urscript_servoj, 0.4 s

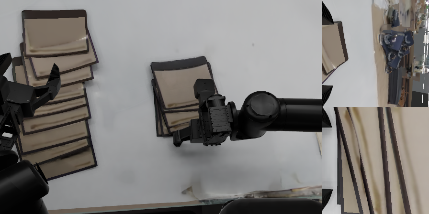R joints 95 -141 -73 -118 -166 9 -75, 299 -79 -6, -10 -3 -99, 0 -100 3, 94. L joints 0 9 29 -147 -2 70 -46, 472 338 196, 93 -24 -29, -24 -97 3, 94. Camera 151 198 863, 28 -20 -94, -6 -98 19
servoj([1.6616, -2.4543, -1.2791, -2.0682, -2.9011, 0.1566, -1.3027]) # right
rq_move(1) # right
servoj([-0.0050, 0.1647, 0.5007, -2.5619, -0.0391, 1.2276, -0.7949]) # left
rq_move(0) # left

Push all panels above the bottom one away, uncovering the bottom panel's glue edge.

servoj([1.6373, -2.4705, -1.2595, -2.0384, -2.9135, 0.1716, -1.2838]) # right
rq_move(0) # right
